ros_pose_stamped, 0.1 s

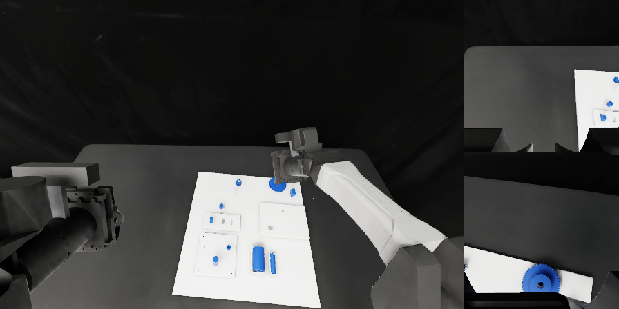R 533 -182 68, 56 7 -83, 12 -99 0, 50. L 341 248 235, 76 -1 -64, -2 -100 0, 27. Camera 187 33 632, 63 -6 -77, -5 -100 4
right_pose: {position: {x: 0.5327, y: -0.1821, z: 0.0683}, orientation: {x: -0.954, y: -0.059, z: -0.295, w: 0.018}}
right_gripper: {position: 0.0503}
left_pose: {position: {x: 0.3414, y: 0.2478, z: 0.2349}, orientation: {x: 0.907, y: -0.008, z: 0.421, w: 0.002}}
left_gripper: {position: 0.0271}

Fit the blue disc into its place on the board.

right_pose: {position: {x: 0.5377, y: -0.1775, z: 0.0506}, orientation: {x: -0.954, y: -0.060, z: -0.292, w: 0.020}}
right_gripper: {position: 0.0499}
left_pose: {position: {x: 0.3415, y: 0.2476, z: 0.2349}, orientation: {x: 0.907, y: -0.008, z: 0.422, w: 0.002}}
left_gripper: {position: 0.0268}
